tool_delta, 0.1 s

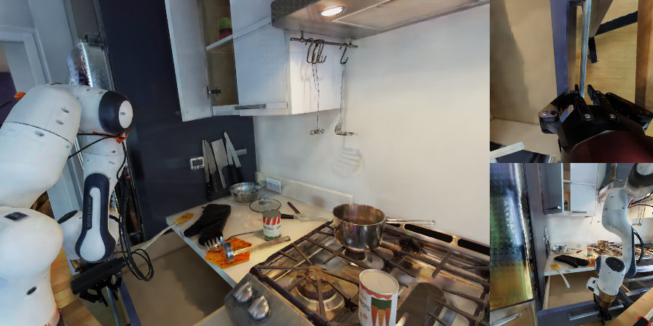R -530 630 705, 13 99 10, -79 17 -59, 27. Camera 552, -2 24 97, 100 8 0

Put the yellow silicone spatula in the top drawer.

R501494467500500501500
